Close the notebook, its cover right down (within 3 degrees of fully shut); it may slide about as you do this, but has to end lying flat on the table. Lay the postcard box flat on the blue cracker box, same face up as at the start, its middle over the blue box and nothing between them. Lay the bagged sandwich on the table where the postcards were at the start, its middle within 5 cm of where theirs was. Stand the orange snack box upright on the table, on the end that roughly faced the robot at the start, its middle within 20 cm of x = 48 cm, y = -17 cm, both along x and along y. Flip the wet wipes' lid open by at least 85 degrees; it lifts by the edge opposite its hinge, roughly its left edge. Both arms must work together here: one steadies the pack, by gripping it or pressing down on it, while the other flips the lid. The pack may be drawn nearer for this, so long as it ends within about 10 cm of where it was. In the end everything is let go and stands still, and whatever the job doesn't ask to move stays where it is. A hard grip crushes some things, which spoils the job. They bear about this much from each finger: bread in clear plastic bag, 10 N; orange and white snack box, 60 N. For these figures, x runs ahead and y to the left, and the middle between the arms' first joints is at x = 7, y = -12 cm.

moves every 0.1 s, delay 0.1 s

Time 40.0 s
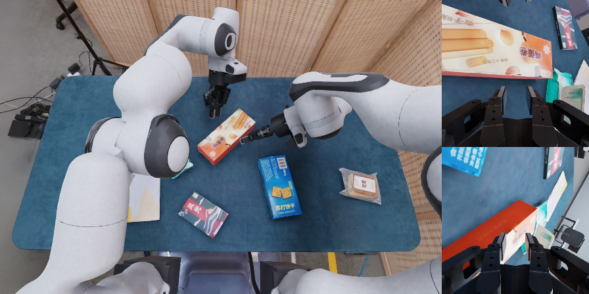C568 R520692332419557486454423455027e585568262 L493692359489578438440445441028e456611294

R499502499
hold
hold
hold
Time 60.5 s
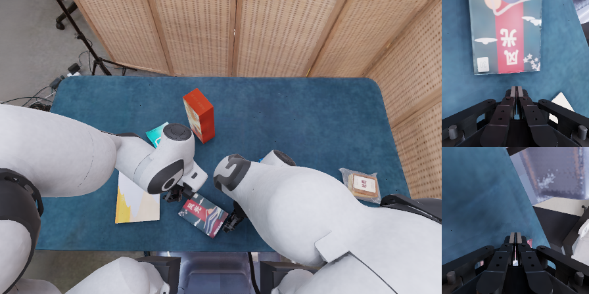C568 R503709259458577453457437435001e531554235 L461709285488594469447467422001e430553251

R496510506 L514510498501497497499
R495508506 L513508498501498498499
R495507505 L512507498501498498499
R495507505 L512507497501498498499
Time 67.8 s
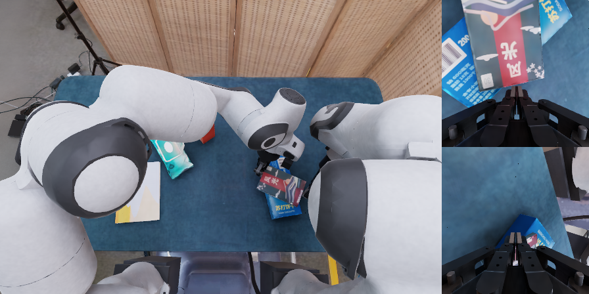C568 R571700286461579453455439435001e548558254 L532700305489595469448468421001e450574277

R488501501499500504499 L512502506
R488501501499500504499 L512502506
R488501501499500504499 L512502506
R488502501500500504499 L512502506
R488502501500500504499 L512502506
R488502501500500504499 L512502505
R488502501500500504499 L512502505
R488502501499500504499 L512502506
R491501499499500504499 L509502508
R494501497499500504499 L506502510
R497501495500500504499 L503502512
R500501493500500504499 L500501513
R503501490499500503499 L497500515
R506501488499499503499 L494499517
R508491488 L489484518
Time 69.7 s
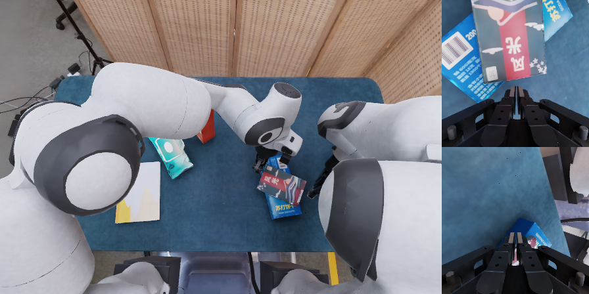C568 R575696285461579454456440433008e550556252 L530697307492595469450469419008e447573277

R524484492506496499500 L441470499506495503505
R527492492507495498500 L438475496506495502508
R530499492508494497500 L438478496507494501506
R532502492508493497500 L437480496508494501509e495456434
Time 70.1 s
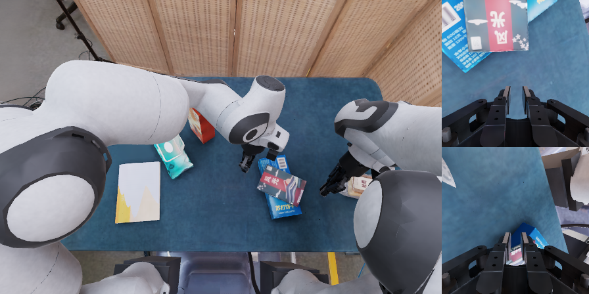C568 R583691287463583458457445428015e556553246 L518690307493595470456470416017e441564268

R533504491508492497500 L436481496509494502509e503458428
R535504492508492497500 L436481496509494503506
R536504492509492497510 L436481495510494503508
R536504492509492497510 L436481496510494504508
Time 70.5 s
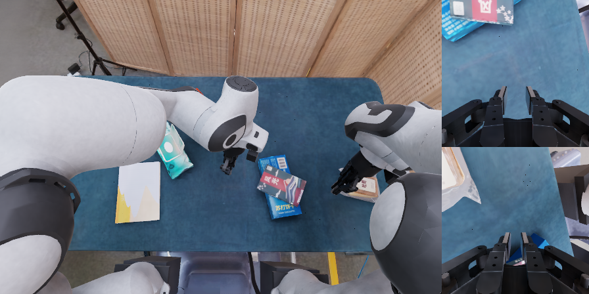C568 R593691288468588464459453422017e559552244 L504686305496596472462473412026e439554254

R535503492509491497507 L434483497510494504508
R534503492508491497506 L434483497511495505509
R534504492508491497506 L434484497511495505508
R534505492508491497505 L434484497511494505506
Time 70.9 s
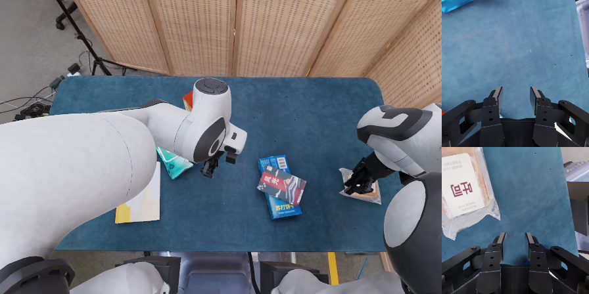C568 R604691290474592470462462416029e562551243 L490683303499597476468477408040e445548236

R535505492508491497507 L434483498511494504508
R535505493508491496507 L434483498510494504508
R535505493507491496505 L437483497510494503505
R535506494507491495506 L440483496509494503509
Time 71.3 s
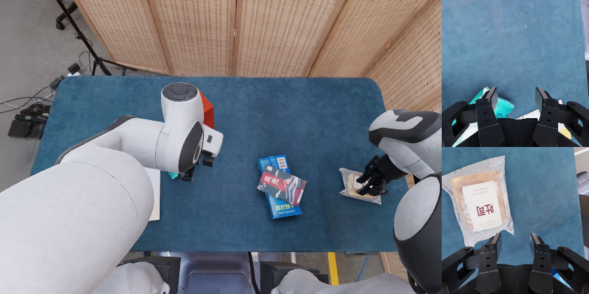C568 R613691291478595477466470411039e563551242 L476680301498598481475481405051e451547222

R536507494507491495506 L442483495509494502509
R536508495506491495500 L443483494509494502506
R535510496506491495507 L443484493508494501508
R536511497506491494507 L444484492508494501508e509508460
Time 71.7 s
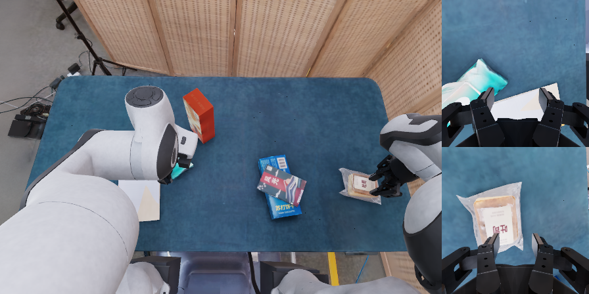C568 R623691291484597484470480407045e566551242 L461677300498599486482486403060e455547211

R536512498505491494505 L445484492508494501508
R537514497505492494506 L446485492508494501509
R537515498505492494506 L446485492508494501508
R536516497504492494505 L449486493508495501506
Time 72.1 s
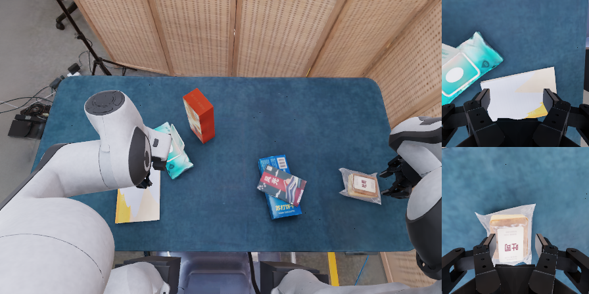C568 R634692293490599493476491403056e568553245 L444674298500600491490491401074e456549204

R527514496502493495500 L458488495506496501500
R523515495501494495506 L462490495506497502509
R520515496501494496506 L466491496505497502509
R518515496501495496506 L468491496505498502506
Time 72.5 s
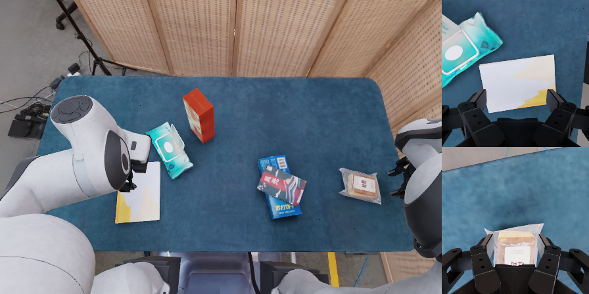C568 R642694294495600498481497402061e570554248 L434672297501600495496495400082e457550200

R517514495500495496500 L470491497504498502500
R515513495499496497500 L472492497504499502500
R513512495499496497500 L475493497504499502500
R512512495499497497500 L476493497503500502500
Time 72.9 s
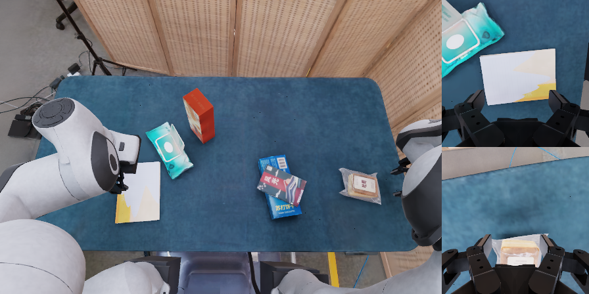C568 R646695294497600500483499401065e571556251 L429671296502600497499497400085e458550199

R512511494500497497500 L477493496503500503500
R511511494500497498500 L477493497503500503500
R511511494500497498500 L478493496503500503500
R509510494499497498500 L481494497503500503500
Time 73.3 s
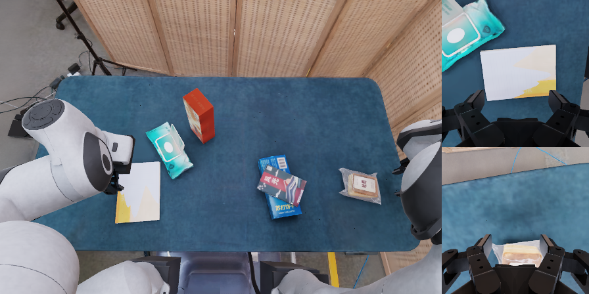C568 R648696295498600501484501401065e572557252 L426670296503600497500497400085e458550199

R507509494498497498500 L484494497503500503500
R505509494498497498500 L486495497502501503500
R504508494498498498500 L487495497502501503500
R504508493498498499500 L487495497502501503500
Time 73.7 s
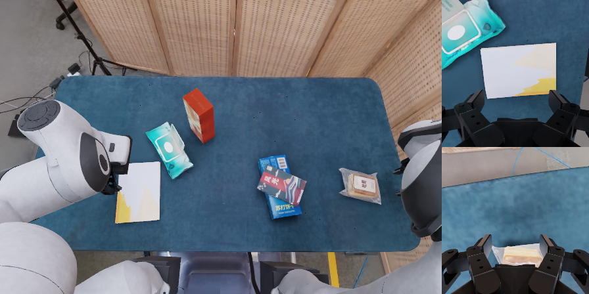C568 R649697295499600501485501401065e573557253 L425670296503600498501498400085e458550199

R504508493 L487495497502501503500
R503507493 L489495498502501502500
R502505495 L492496498
R501503498 L496498499
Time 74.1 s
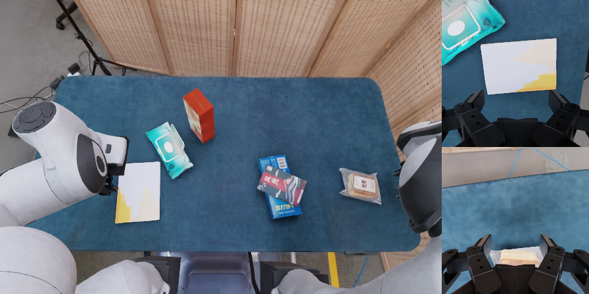C568 R650698293500600500486500401065e573558254 L422669296501600499500499400085e459551198

hold
hold
R500498501
hold
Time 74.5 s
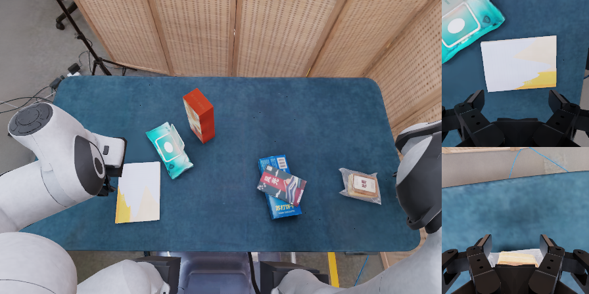C568 R650699293500600499487499401065e573559255 L421669295500600500500500400085e460551196

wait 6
R498510500
R497521500
R497530500
R498536498
R500534498
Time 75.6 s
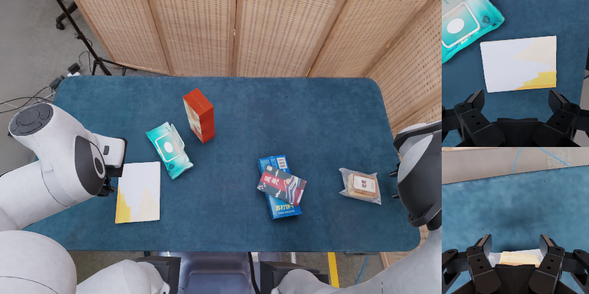C568 R649703294499600502486501401065e574560257 L421669295500600500500500400085e459551197

R502529498
R501521501
R498515502
R494509503
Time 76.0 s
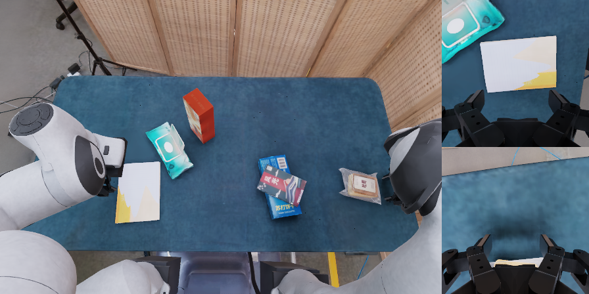C568 R647710293499600500486500401065e576564261 L421669295500600500500500400085e459551197

R491506503
R483504500500506498500
R475503495499513498500
R464502493499520498500
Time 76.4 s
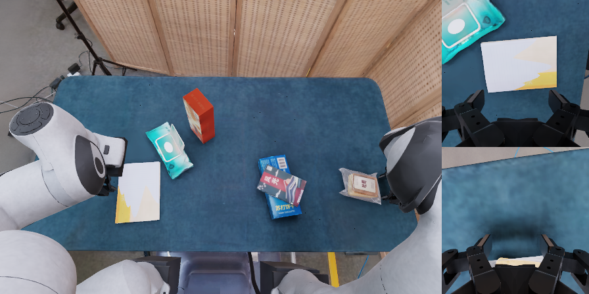C568 R645712294499600501485500401065e575564262 L421669295500600500500500400085e459551197

R456500493499524499500
R451497495500526499500
R450495496500527499500
R450494500500528499500
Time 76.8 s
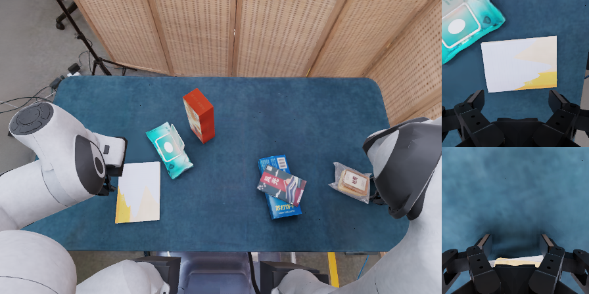C568 R634714293500600500463499407065e570563262 L421669295500600500500500400085e459551197

R449494503500529499500
R449495508500527499500
R450495512500526499500
R459496511501521499500
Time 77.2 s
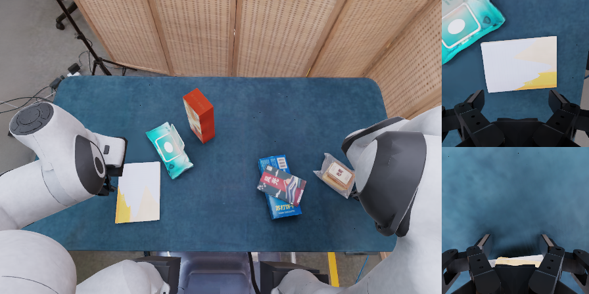C568 R620713296500600499440499420065e563561260 L422669295500600500500500400085e459551197

R462496515501518499500
R464496518500516499500
R464496522500515499500
R464496528500511499500
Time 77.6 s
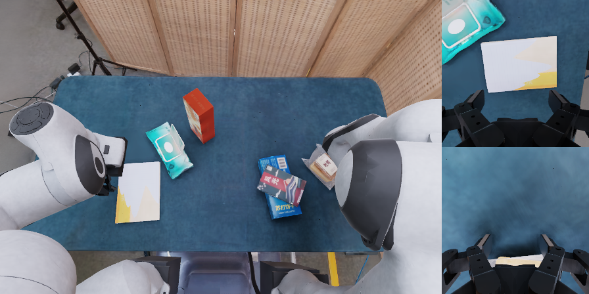C568 R609713302500600500427500431065e556560259 L422669295500600500500500400085e459551197

R466497533500507499500
R469498535499504500500
R472500537498498500500
R474503538497493500500
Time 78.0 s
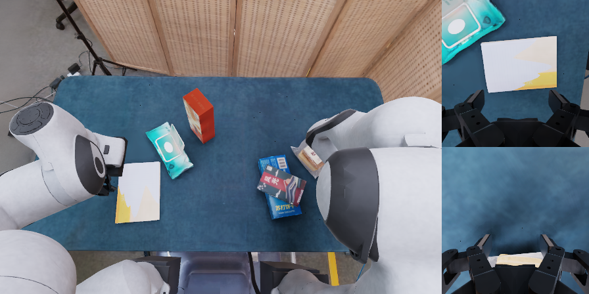C568 R598711312500600502423501436065e551561258 L422669295500600500500500400085e459551197

R475505537497491499500
R475506538497486498500
R475507538496483498500
R479507531496485498500
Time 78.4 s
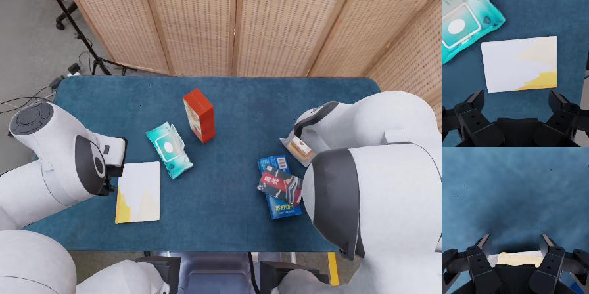C568 R590711324499600503431502428065e548563260 L422669295500600500500500400085e459551197

R480506530496482499500
R480506530496478499500
R478506531497475499500
R476506531497473499500
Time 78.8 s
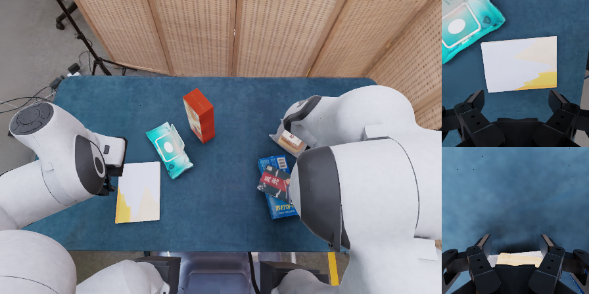C568 R584711334499600503445502416065e545565263 L422669295500600500500500400085e459551197

R474506529497472499500
R474506527497472499500
R474506525497472499500
R473505523497473499500
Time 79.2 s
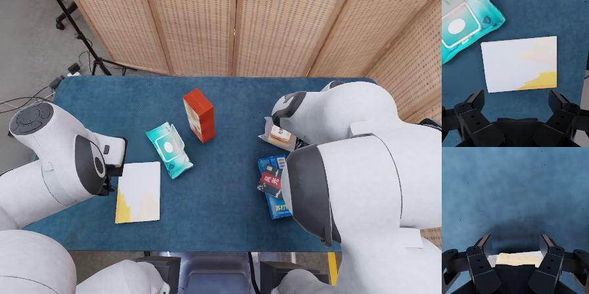C568 R576711342499600503467502406065e543568265 L422669295500600500500500400085e459551197

R472505520497473498500
R470505519497472498500
R468505516497472499500
R466505514497472499500
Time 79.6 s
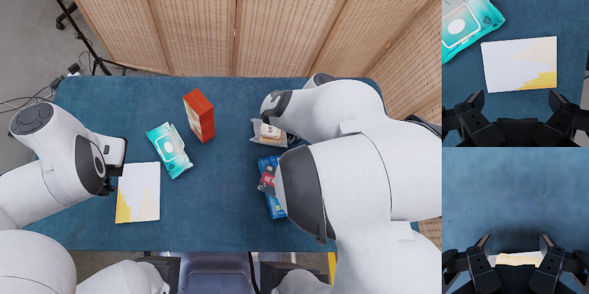C568 R565711349499600503497503400065e542570267 L422669295500600500500500400085e459551197

R465505510497472499500
R464504508497472498500
R465504504497474498500
R468504502497476498500
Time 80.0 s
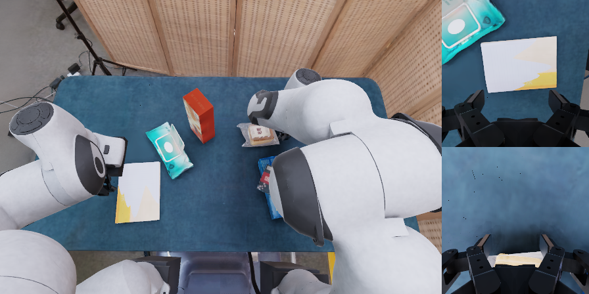C568 R554711353499600502525503403065e540571267 L422669295501600500500500400085e459551197

R473504500497480498500
R478504498497483498500
R483503497498486498500
R486503496498488498500
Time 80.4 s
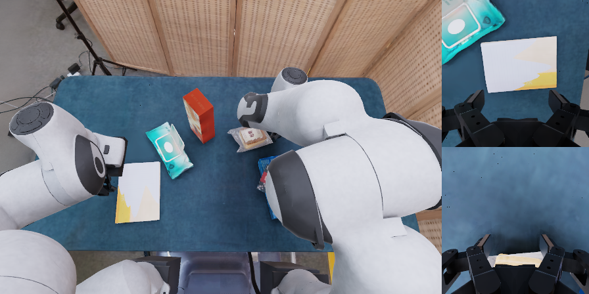C568 R545712353499600502543502410065e539571267 L422669295501600500500500400085e459551197

R488503496498490498500
R489502497498492498500
R490502497498492498500
R490501497498492498500
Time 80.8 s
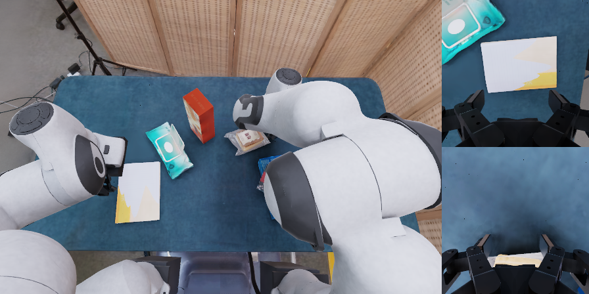C568 R541712353498600501550502413065e538571267 L422669295501600500500500400085e459551197

R491501497498493498500
R493501497499495498500
R496501497499496498500
R498501498499497498500
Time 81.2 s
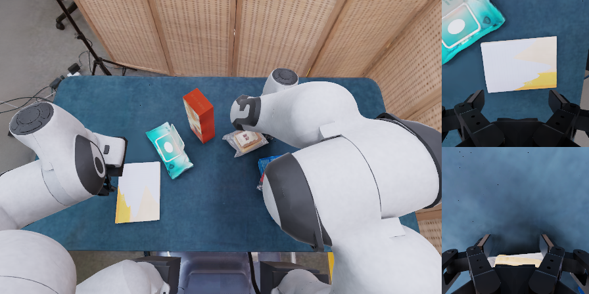C568 R539712352498600501554502416065e538571267 L422669295501600500500500400085e459551197

R499501498499497498500
R499501498499498498500
R499501498499498498500
R499501498
